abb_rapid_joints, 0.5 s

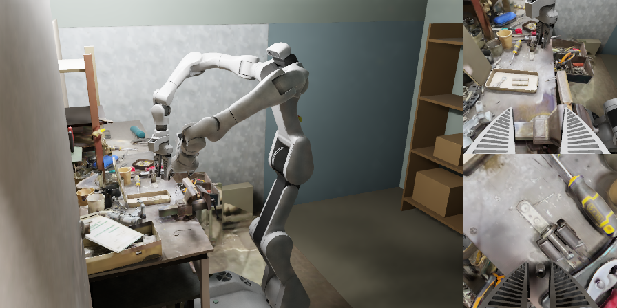R joints 32 -46 -132 -91 88 -53 10, 368 -270 25, 5 5 -100, 72 -70 0, 32. L joints -45 58 146 -85 -64 -12 -57, 380 163 193, 1 -70 -72, -100 -1 0, 75. Base. Camera 738 1708 863, -33 -88 -34, -94 35 0
T_ROB_R: MoveAbsJ [32.5,-46.3,-132.0,-91.1,88.1,-52.7,9.9], vmax, fine, tool0;
T_ROB_R: g_MoveTo 32.0;
T_ROB_L: MoveAbsJ [-44.7,57.9,145.8,-84.9,-63.9,-11.6,-56.5], vmax, fine, tool0;
T_ROB_L: g_MoveTo 75.3;
Set_base [0.0,0.0,0.0];

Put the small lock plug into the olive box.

T_ROB_R: MoveAbsJ [32.2,-46.4,-132.0,-91.1,88.1,-52.6,9.4], vmax, fine, tool0;
T_ROB_R: g_MoveTo 17.4;
T_ROB_L: g_MoveTo 75.8;
Set_base [-0.2,0.2,0.0];
